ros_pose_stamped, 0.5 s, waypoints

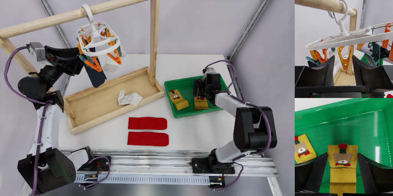R 401 -292 74, 72 -3 -69, -2 -100 2, 74. L 320 266 453, 66 -65 38, -70 -71 2, 41. Camera -121 8 864, 51 2 -86, 2 -100 -1
right_pose: {position: {x: 0.4011, y: -0.2921, z: 0.0740}, orientation: {x: 0.919, y: -0.006, z: 0.393, w: 0.015}}
right_gripper: {position: 0.0738}
left_pose: {position: {x: 0.3201, y: 0.2656, z: 0.4535}, orientation: {x: 0.519, y: -0.204, z: 0.765, w: 0.321}}
left_gripper: {position: 0.0410}

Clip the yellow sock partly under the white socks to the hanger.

right_pose: {position: {x: 0.3961, y: -0.2860, z: 0.1709}, orientation: {x: 0.848, y: 0.029, z: 0.528, w: -0.014}}
right_gripper: {position: 0.0690}
left_pose: {position: {x: 0.3198, y: 0.2655, z: 0.4537}, orientation: {x: 0.519, y: -0.205, z: 0.766, w: 0.321}}
left_gripper: {position: 0.0414}
